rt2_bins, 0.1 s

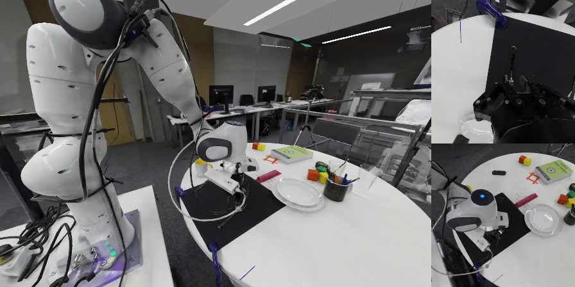R 451 -102 81, 0 0 -100, -26 97 0, 36. Camera 171 -494 538, 43 82 -37, 88 -47 -3

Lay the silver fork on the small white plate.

0 129 128 122 128 128 128 149
